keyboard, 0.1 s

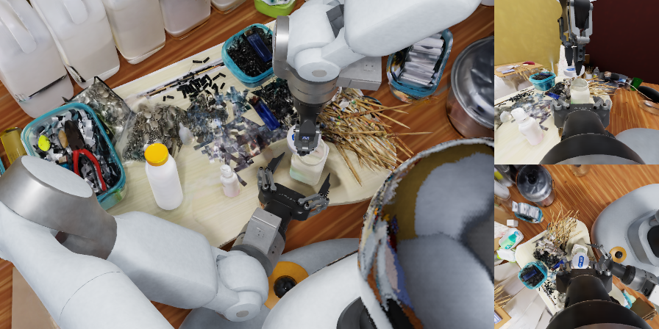R 93 1073 497, -1 100 0, -6 0 -100, 56. L 105 1167 485, 41 38 83, 89 1 -45, 87. Camera 1230, 0 92 38, 100 0 0

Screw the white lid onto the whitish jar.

R> x40 L> d1 f1 w1
